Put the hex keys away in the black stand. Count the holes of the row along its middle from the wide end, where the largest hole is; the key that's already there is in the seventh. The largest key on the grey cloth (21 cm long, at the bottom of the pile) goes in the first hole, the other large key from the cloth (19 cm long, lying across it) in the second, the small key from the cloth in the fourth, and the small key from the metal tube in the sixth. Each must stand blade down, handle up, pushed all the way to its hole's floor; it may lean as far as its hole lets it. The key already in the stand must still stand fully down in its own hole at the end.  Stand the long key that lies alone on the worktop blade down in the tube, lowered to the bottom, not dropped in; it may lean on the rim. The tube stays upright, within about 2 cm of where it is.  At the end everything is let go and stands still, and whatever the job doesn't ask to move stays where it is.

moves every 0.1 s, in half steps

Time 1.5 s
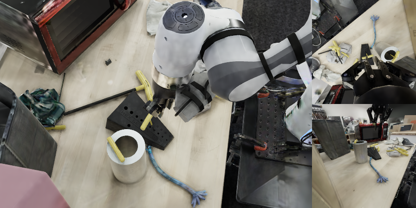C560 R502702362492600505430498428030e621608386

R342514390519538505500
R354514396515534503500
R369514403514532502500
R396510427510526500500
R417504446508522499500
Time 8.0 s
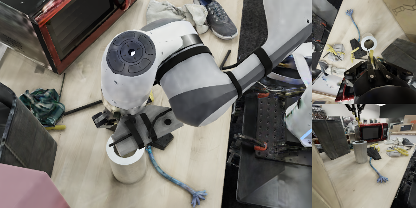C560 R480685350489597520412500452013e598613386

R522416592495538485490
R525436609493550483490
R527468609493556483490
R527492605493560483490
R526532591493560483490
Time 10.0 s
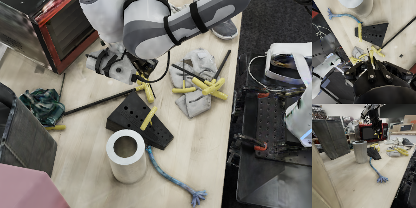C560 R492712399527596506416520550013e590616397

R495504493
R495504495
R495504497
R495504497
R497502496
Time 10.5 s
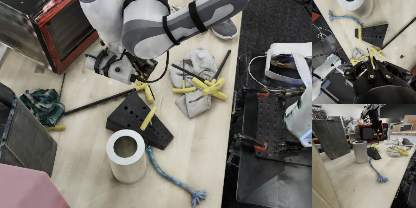C560 R492713398527596505416521551013e590616397

hold
hold
R496498503
R496498503
R496498503
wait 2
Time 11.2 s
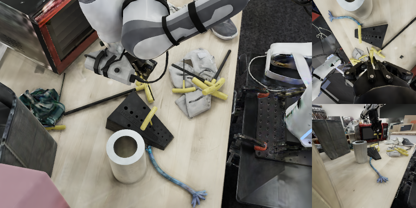C560 R491713398527596505416521551013e589616397

hold
hold
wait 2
R502504487502500502490
R501510473
R500520451503500506490
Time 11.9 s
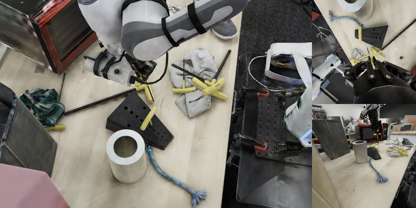C560 R491713397527596505416521550013e589616397

R497528436506502509490
R499534425506504511490
R503536422508504511490
R507534434508506511490
R507530446508506511490
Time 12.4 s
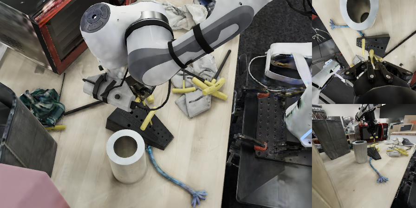C560 R489718383522597506414516549013e588617393

R507526470507506507490
R506522491507504505490
R507518503507504505490
R505518507507504505490
R505516507507504505490
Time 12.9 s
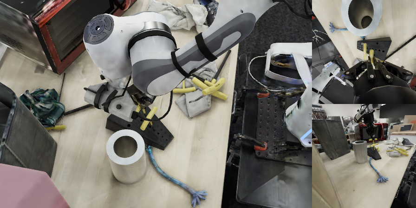C560 R490721379520598506414515549013e588617392

R505516507507504503490
R505514507507504503490
R505514507507504503490
R505512507507504503490
R505512507507504505490
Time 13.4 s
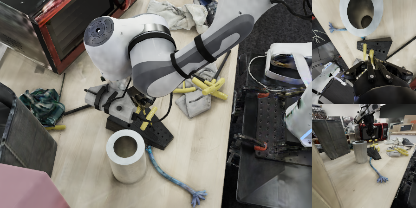C560 R490723379521598506414515550013e588617392

R505510507507504505490
R506508509507504505490
R506506509507504503490
R506504509507502503490
R505502507505502503490
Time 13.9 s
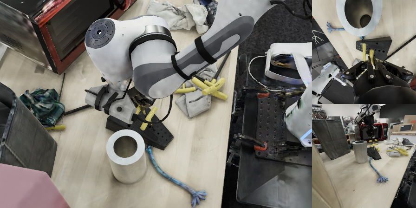C560 R490724380520598508415513551013e588617392

R507500503
R505500503
R505500503
R503502504
R503502504
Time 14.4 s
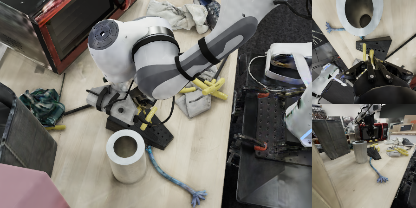C560 R490724380519598509415512551013e589616392

R503502504
hold
R498496498
R497494496
R497494496
R497494496
R498496498
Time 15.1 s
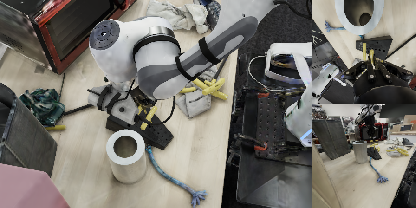C560 R491724381519598509415512551013e589616392

hold
R500500500
hold
R500502502
hold
R503504504
R503506504
R503506504
R503508504
R503510504
R505510503
R505512503
R505512503
R503512504
R503514504
R503514504
R505516503
R505516503
R503516504
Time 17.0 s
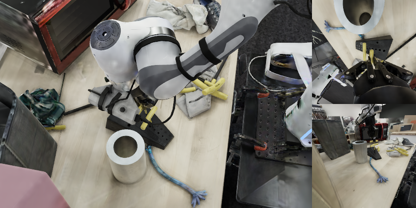C560 R491725381519598509415512551013e589616393

R503518504
R505518503
R504520501502500502490
R504518501
R504514501
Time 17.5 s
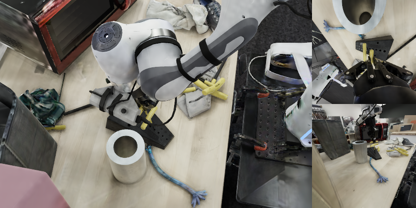C560 R491726381518598509415511551013e589616393

R502512502
R502510502
R502508502
R502508502
R502508502
R502506502
